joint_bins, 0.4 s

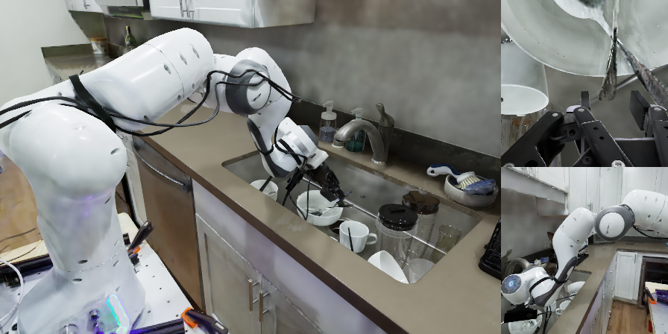R joints 12 71 -1 -69 -66 139 123, 774 62 -94, 41 -53 -75, 82 57 5, 44. Camera -27 -498 526, 52 71 -47, 80 -60 -2

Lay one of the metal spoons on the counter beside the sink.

124 141 129 144 129 128 122 128
